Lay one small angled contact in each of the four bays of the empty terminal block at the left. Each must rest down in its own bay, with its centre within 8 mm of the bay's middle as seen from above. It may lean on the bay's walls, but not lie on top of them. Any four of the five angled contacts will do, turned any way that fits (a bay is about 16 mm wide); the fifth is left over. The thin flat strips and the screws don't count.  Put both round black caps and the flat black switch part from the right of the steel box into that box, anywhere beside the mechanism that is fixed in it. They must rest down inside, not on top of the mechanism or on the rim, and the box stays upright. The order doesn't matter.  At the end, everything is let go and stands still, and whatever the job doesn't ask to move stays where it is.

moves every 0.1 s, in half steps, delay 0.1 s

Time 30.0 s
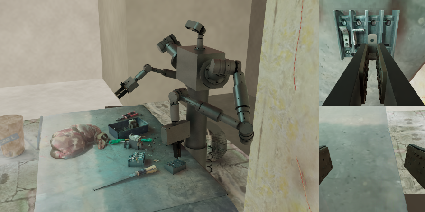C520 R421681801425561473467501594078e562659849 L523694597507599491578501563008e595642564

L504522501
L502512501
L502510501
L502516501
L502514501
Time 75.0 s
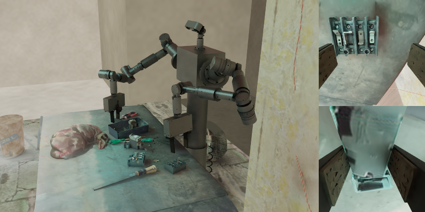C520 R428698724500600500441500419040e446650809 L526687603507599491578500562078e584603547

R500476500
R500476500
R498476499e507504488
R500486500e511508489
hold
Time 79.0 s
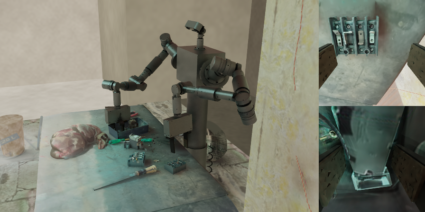C520 R437708695500600500417500445049e469654777 L526687603507599491578500562078e584603547

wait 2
R500494500
R500492500
R500484500
R500474500e508498490
R500472500e511498487
R503474499
R500474500
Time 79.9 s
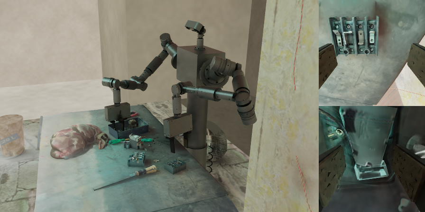C520 R437703695500600500417500445049e469654775 L526687603507599491578500562078e584603547

R498472499
R501472498
R500470500
R498474499500500500530
R498474499500500500530e507494488
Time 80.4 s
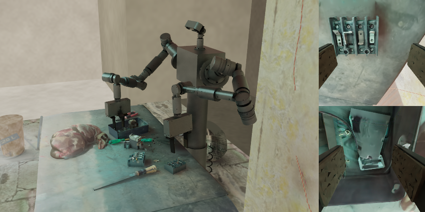C520 R438696694500600500417500444058e469652774 L526687603507599491578500562078e584603547

R500474500500500500512e509496488
R500474500
R500474500
R500474500
R500474500
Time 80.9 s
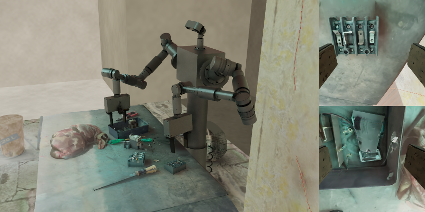C520 R437689695500600500417500444078e468650771 L526687603507599491578500562078e584603547

R500474500
R500486500
R498496499e508500495
Re508502495
hold
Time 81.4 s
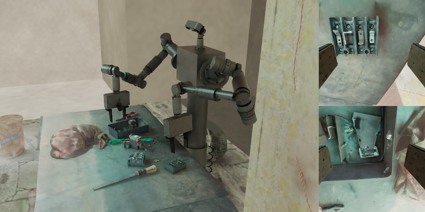C520 R437684694499600500417499445078e468648770 L526687603507599491578500562078e584603547

hold
hold
hold
hold
hold
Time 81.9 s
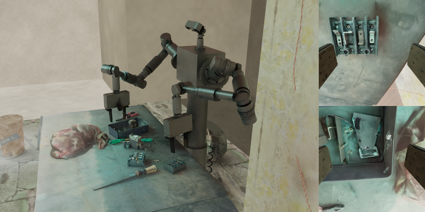C520 R437684694500600500417500445078e468648770 L526687603507599491578500562078e584603547

hold
hold
hold
hold
hold
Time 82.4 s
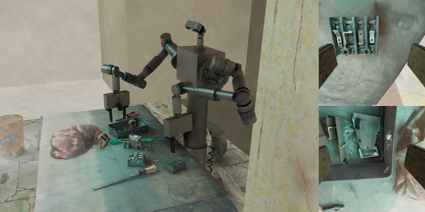C520 R437684694500600500417500445078e468648770 L526687603507599491578500562078e584603547

hold
hold
hold
hold
hold
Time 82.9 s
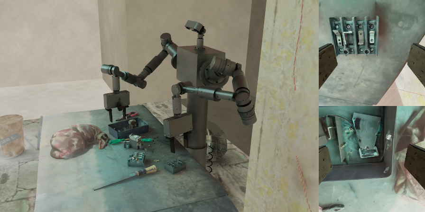C520 R437684694500600500417500445078e468648770 L526687603507599491578500562078e584603547

done
